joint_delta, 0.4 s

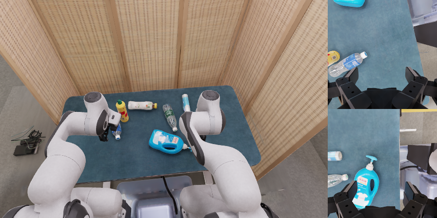R joints 1 -40 -1 -154 -1 112 46, 327 -253 312, -3 -1 -100, -100 0 3, 85. L joints -3 -35 -1 -153 1 120 55, 358 235 298, 3 2 -100, -97 24 -3, 85. Camera -158 -45 1252, 57 -2 -82, -3 -100 1

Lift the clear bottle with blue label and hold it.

L455711541585543647761500
